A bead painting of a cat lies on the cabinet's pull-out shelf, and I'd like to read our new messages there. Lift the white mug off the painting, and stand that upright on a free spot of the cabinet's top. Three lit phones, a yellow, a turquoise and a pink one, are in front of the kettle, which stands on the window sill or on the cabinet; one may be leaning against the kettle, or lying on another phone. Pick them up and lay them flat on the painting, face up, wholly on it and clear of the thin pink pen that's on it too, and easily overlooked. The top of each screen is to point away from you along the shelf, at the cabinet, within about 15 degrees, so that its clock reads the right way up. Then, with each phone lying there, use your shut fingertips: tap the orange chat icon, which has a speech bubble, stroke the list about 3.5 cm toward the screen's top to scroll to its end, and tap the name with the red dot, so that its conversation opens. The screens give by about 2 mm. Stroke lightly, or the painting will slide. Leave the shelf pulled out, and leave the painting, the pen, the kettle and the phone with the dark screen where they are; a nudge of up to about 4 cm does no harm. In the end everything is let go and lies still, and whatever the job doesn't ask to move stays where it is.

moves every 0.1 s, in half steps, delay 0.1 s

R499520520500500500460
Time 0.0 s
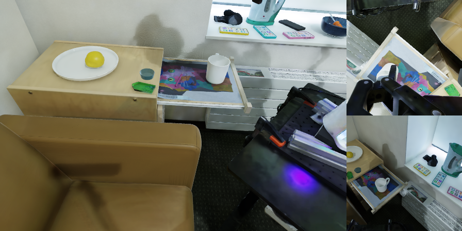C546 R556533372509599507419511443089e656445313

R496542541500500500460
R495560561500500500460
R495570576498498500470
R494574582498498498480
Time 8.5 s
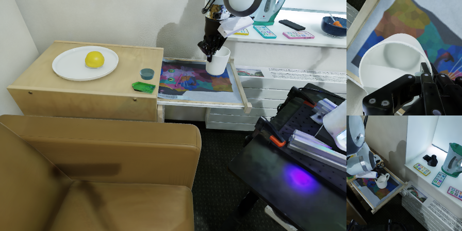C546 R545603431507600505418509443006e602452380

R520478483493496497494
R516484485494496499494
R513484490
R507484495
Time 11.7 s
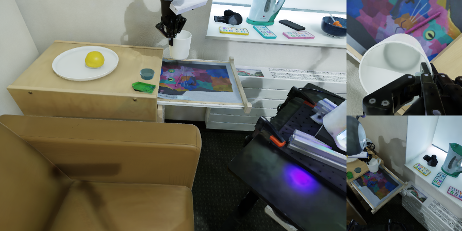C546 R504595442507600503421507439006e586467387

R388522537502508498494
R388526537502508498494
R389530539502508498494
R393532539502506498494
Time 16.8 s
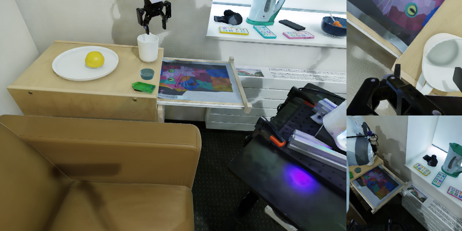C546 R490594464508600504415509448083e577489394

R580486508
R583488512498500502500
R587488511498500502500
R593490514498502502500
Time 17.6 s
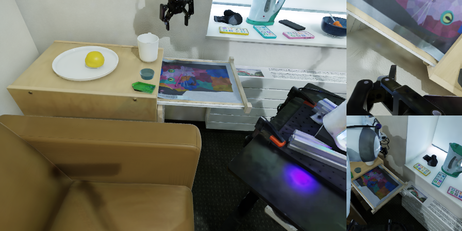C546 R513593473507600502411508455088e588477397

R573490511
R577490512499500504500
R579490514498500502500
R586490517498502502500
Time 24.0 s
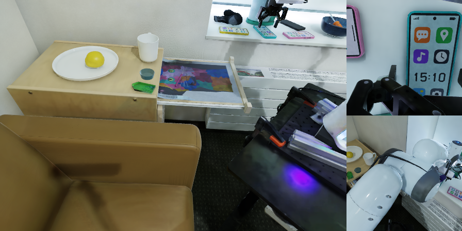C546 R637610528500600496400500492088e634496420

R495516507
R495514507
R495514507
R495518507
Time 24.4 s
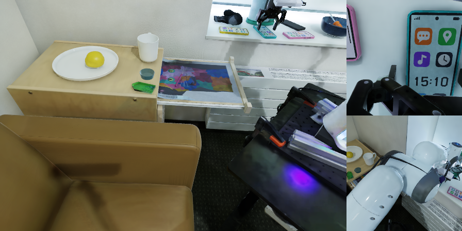C546 R637613528500600495400500492088e634498421

R495520507
R495516509
R495510509
R496504511
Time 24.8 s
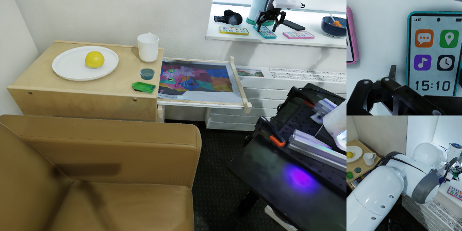C546 R637615528500600495400500492088e634499421

R495502509
R495502509
R495502509
R495502509
R495502507
R497502505
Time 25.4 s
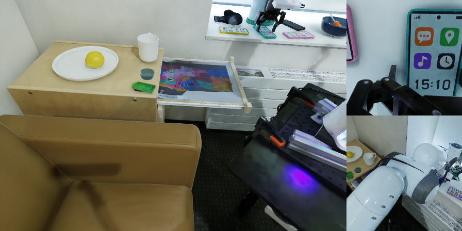C546 R637615528500600496400500492088e634500421

R498502502
hold
hold
hold
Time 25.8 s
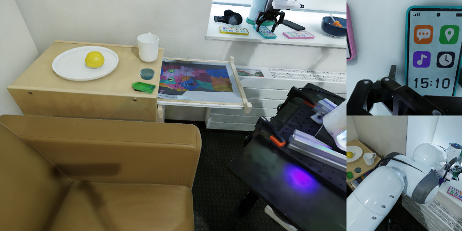C546 R636615529500600497400500492088e634500421

hold
R500500498500502500460
R499500496500502500460
R499500496498502500460
R503502493498502498460
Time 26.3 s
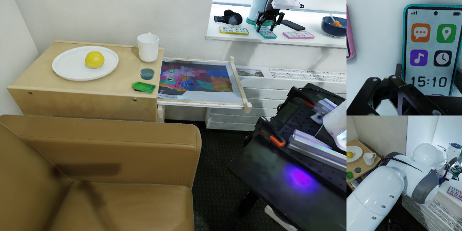C546 R636615529499600497400499492074e634500421

R503504493498502498460
R503504493498502498460
R503476493498502498460
R503448495
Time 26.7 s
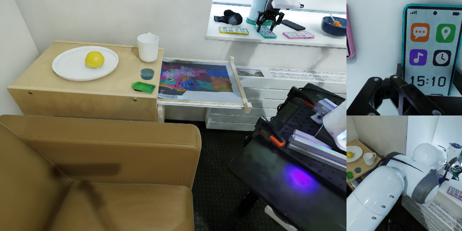C546 R636615529499600497400499492073e634500421

R503420495
R504396497
R503406493
R502428488
R504456483
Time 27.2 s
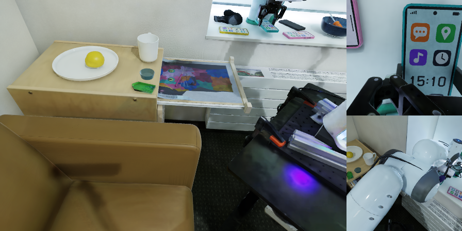C546 R636606531499600498400499492073e634496420

R503474481
R503478481
R504476485
R502474488
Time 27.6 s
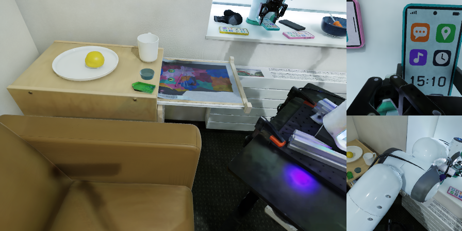C546 R636604530499600497400499493073e634494420

R503478491
R501486494
R501496496
hold
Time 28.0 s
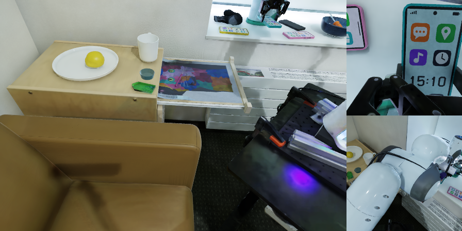C546 R636601529500600496400499493073e634492419

R500506502
R501506504
R501504506
R501502506
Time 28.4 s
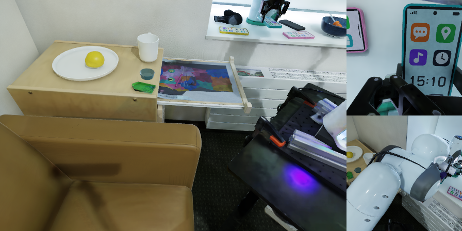C546 R636601528500600495400500493073e634491419

R499502506
R499502506
R499502506
R501502506
R501502506
R501502506
R486492488502504500490
R471480470502508500490
R453478446502520500490
R442478426502530498490
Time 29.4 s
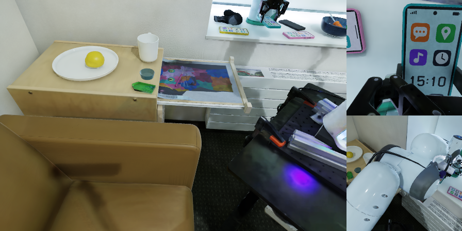C546 R634601528500600496400500496073e633490418

R447480421500532498490
R446486411500536500490
R445490407502540500490
R455494416502536502490
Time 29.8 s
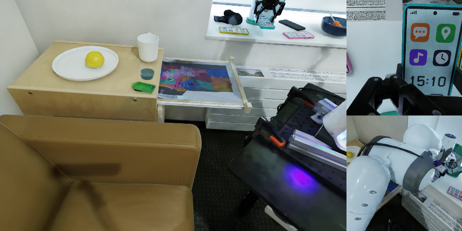C546 R626600520502600496401503512073e628482415

R450496413502538502490
R446496409502540502490
R453496418502536502490
R447498417502538502490
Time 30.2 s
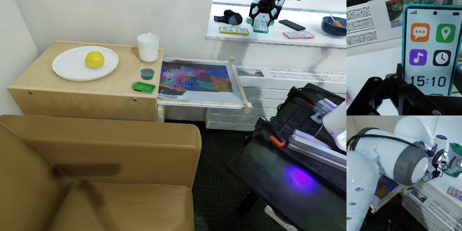C546 R618601511503600496405504530073e623475411

R443500416502540502490
R450498425503536504490
R443500422503538504490
R441502420503542504490
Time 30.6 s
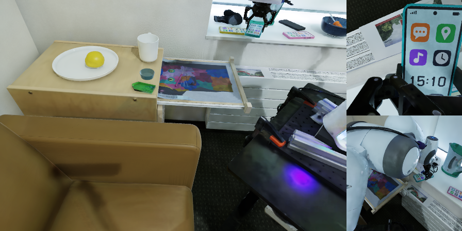C546 R610603502504600496412505547073e618470407

R451500429502536502490
R444504428502538502490
R440504426502540502490
R448504435502536502490
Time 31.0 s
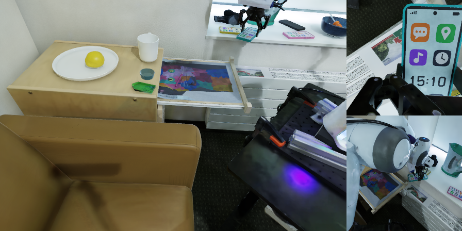C546 R601605494504600497422505562073e614468404

R441506432502538502490
R439508432502542502490
R446506439503538504490
R442508438503538504490
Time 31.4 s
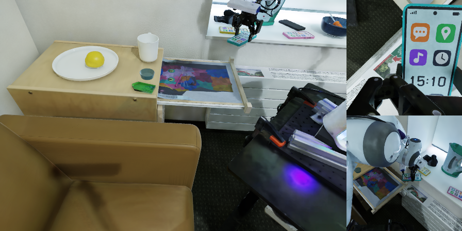C546 R592608487505600497435506576073e608467401

R438510439504540501490
R447506445502536502490
R441510444502538502490
R437514445502542502490
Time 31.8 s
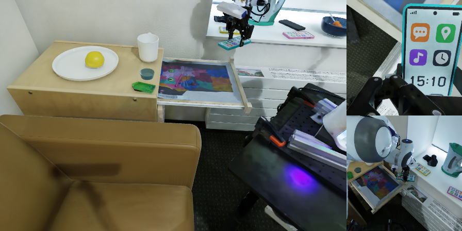C546 R582610480505600497450505586073e602466398

R446514454502538502490
R440522455504538501490
R436528455504542501490
R446528462502536502490
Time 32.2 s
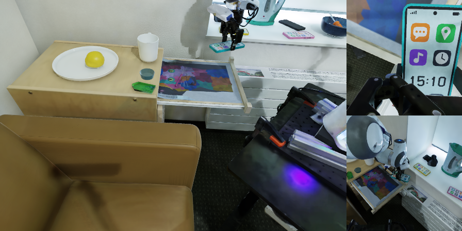C546 R572612474505600497467504594073e597467395

R440534463502538502490
R436536465502542502490
R443532472504536501490
R438538475504534499490
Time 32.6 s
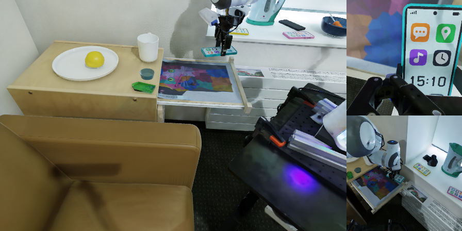C546 R563616468505600497485503599073e591469393

R440542479504532499490
R443544482502530502490
R456536491502524502490
R471538496502516502490
